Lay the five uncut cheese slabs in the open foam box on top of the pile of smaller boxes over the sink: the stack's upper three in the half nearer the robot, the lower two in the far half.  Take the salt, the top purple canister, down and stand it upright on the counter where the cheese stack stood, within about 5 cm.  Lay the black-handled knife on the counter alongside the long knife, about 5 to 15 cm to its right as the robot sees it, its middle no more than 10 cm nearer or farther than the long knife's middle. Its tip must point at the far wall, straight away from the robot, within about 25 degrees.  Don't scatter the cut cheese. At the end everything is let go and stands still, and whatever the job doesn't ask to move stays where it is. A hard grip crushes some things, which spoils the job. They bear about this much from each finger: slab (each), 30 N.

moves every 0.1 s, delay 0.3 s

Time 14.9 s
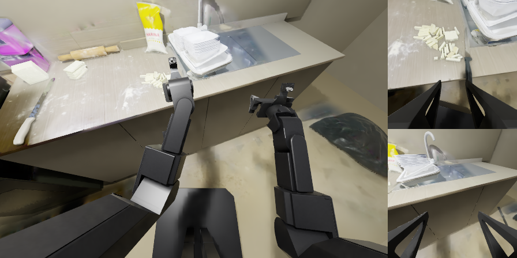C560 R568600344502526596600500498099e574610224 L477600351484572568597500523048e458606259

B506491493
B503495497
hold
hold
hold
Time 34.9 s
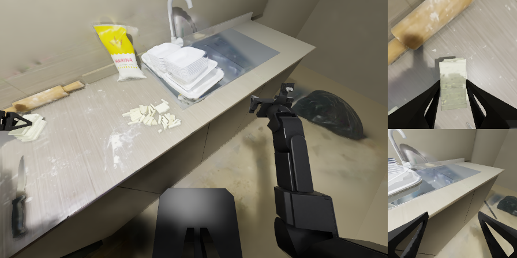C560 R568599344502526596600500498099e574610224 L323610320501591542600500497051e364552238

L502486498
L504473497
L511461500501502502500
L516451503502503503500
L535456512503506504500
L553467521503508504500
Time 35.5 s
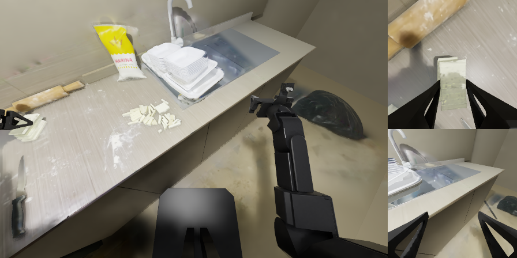C560 R568599344502526596600500498099e574610224 L326609319504591540600497497051e364553236

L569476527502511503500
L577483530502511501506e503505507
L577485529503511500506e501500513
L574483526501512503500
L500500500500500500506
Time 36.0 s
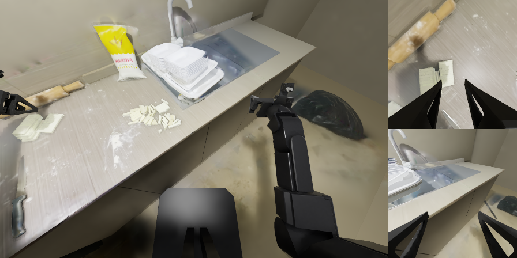C560 R568599344502526596600500498099e574610224 L349593325505591540600499491045e364555230

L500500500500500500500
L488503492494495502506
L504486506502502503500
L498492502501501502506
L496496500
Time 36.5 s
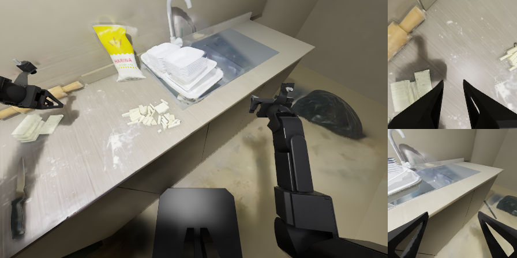C560 R568599344502526596600500498099e574610223 L367593330509592538599496485038e365557233

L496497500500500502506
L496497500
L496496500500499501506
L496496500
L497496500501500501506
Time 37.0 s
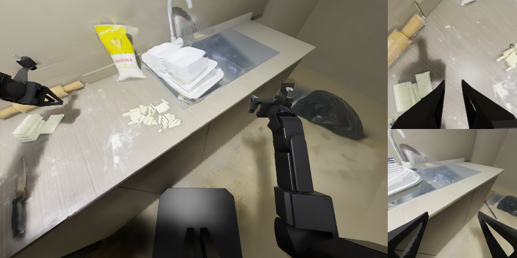C560 R568599344502526596600500498099e574610224 L368592331509592539599498483032e365557234

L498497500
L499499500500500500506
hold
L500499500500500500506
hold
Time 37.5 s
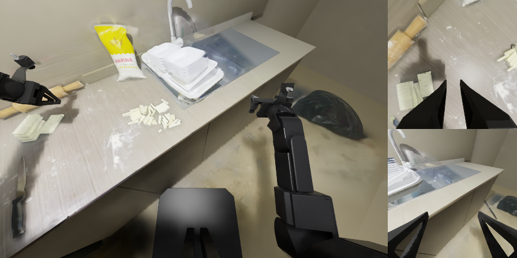C560 R568599344502526596600500498099e574610224 L367591331508592539599499483026e365556234

L500499500500500500506
hold
L499499500500500500506
hold
L500499500500500500506
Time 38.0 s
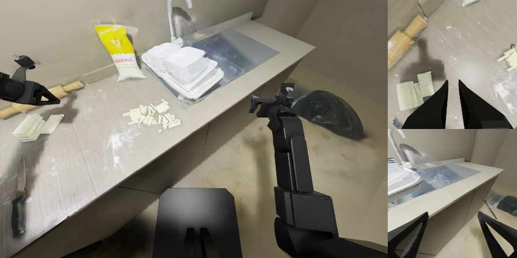C560 R568599344502526596600500498099e574610224 L367591331508592539599499483020e365556234

hold
L500499500500500500506
hold
L500499500500500500506
hold
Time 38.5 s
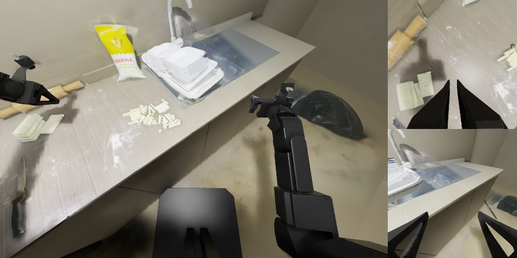C560 R568599344502526596600500498099e574610224 L367591331508592539599499483013e365556234

L500499500500500500506
hold
L500499500500500500506
hold
L500499500500500500506
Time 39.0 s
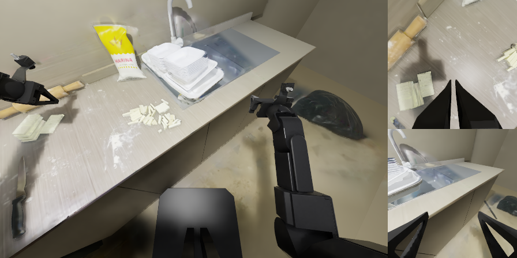C560 R568599344502526596600500498099e574610224 L367591331508592539599499483007e365556234

hold
L500499500500500500506
hold
L500499500500500500506
hold
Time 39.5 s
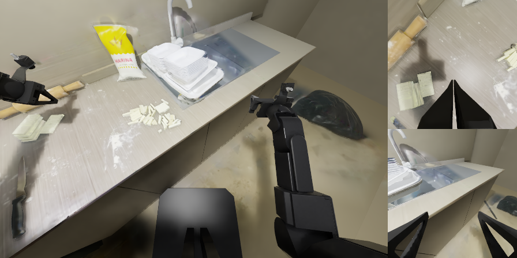C560 R568599344502526596600500498099e574610224 L367591331508592539599499483001e365556234

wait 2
L487501495500498500514
L474503490501497501511
L455506482500494501526e490475483
L446509477499492500519e490472483
L438511473498491502529
L443513474499491500521
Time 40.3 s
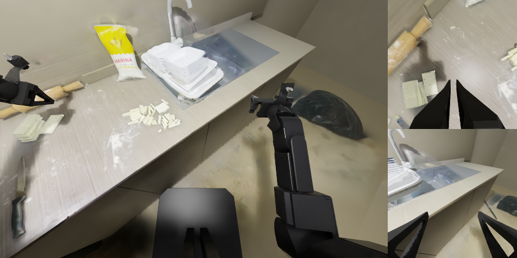C560 R568599344502526596600500498099e574610224 L362591330507590542599500484015e364553232

L444513474499491499529
L442510475500491500520
L450508478500492500520
L460507482499493500512
L479503491499495500506
